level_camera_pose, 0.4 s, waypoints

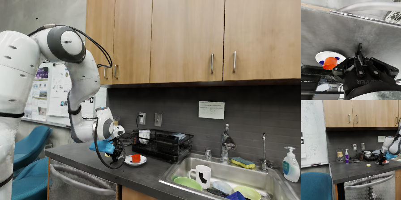R -199 355 877, 15 92 37, -94 1 34, 11. Camera 505, 0 -1 100, 100 -3 0
R450589469515592537406501534011

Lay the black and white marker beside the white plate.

R450590472514591539406500533000
